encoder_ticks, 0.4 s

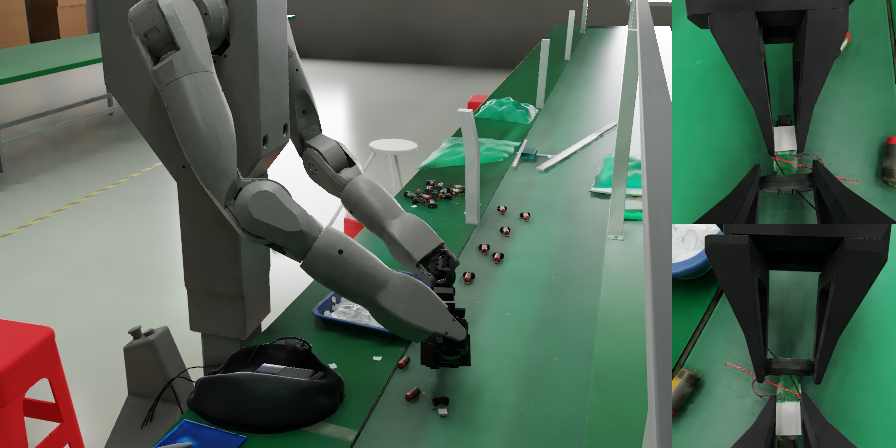R joints -31 -18 37 35 9 30 75, 568 -131 32, -20 74 -64, 96 26 0, 15. L joints 20 7 -38 -51 -6 -4 45, 561 -100 32, 17 -82 -54, -98 -20 0, 32. Torso joints -100. Base. Camera 812 -1599 876, -29 89 -34, 95 31 0
1693,1844,2469,2450,2152,2385,2902,15,2276,2131,1613,1473,1982,1997,2561,32,-100,0,0,2048

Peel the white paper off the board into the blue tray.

1697,1839,2469,2468,2149,2375,2904,10,2276,2130,1613,1472,1982,1998,2564,0,-100,0,0,2048
